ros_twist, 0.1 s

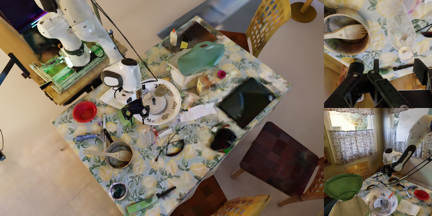R 651 -106 244, 34 -32 -88, 66 75 -2, 55. Camera 1058 -374 1369, -29 33 -90, 75 66 0

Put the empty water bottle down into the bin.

twist: {linear: {x: 0.000, y: 0.000, z: 0.000}, angular: {x: 0.00, y: 0.00, z: 0.00}}
gripper: {position: 0.056}
